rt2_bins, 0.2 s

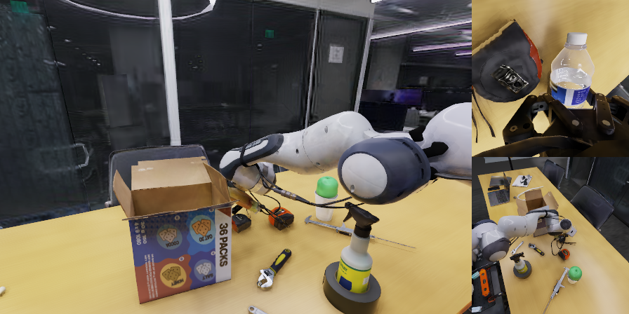R 852 216 32, 34 46 -82, 21 82 54, 64. Camera 84 459 529, 87 -38 -31, -40 -92 -1

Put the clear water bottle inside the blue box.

0 128 128 130 128 128 128 184
